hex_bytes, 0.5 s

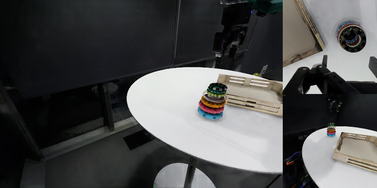R 298 134 488, 6 100 6, -85 8 -53, 74. Camera 360, -2 47 88, 100 4 0

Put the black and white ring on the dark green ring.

80580581E8018087FB001
